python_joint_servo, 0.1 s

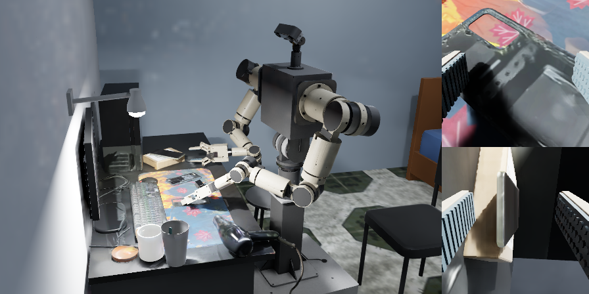R joints 118 -82 -21 84 -42 -123 -148, 365 -335 69, 89 -44 -10, 8 -7 99, 52. L joints -102 -97 140 -88 -14 48 11, 489 34 16, 41 -70 -59, -86 -50 0, 66. Camera 948 1674 871, -32 -88 -34, -94 34 0
right.servo_j([2.064, -1.427, -0.362, 1.474, -0.736, -2.141, -2.581])
right.gripper.move(0.052)
left.servo_j([-1.788, -1.697, 2.447, -1.532, -0.246, 0.836, 0.194])
left.gripper.move(0.066)

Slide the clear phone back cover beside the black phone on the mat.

right.gripper.move(0.053)
left.servo_j([-1.778, -1.733, 2.458, -1.513, -0.209, 0.835, 0.177])
left.gripper.move(0.064)
